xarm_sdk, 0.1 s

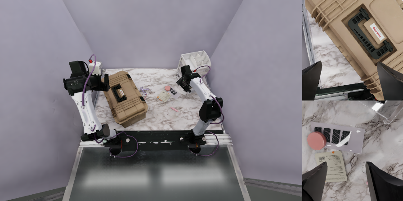R 410 -243 161, 47 -22 -85, -70 -69 -21, 60. L 269 339 371, 70 -12 -71, -17 -99 0, 86. Camera -173 42 953, 49 -2 -87, -2 -100 1
right.set_servo_cartesian([410.1, -242.6, 161.4, -166.2, -28.6, -52.0])
right.set_gripper_position(586)
left.set_servo_cartesian([268.6, 338.8, 371.5, -179.8, -45.0, -9.8])
left.set_gripper_position(841)

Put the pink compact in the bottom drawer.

right.set_servo_cartesian([437.2, -220.5, 149.1, -169.6, -36.7, -47.0])
right.set_gripper_position(669)
left.set_servo_cartesian([268.5, 338.7, 371.3, -179.9, -44.9, -9.7])
left.set_gripper_position(850)
